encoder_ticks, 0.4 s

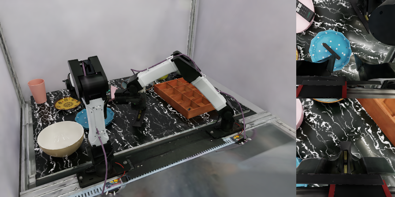R joints 59 134 103 -63 53 92, 318 6 36, 67 -45 -59, -53 -85 5, 20. L joints 2 87 53 -38 42 63, 298 226 82, 25 -66 -71, -93 -37 2, 65. Camera -633 421 705, 78 -37 -51, -44 -90 0
2723,3572,3221,1326,2654,3092,20,2071,3038,2647,1616,2526,2765,65

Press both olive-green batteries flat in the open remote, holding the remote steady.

2720,3511,3219,1330,2647,3089,18,2071,3038,2647,1616,2526,2765,65
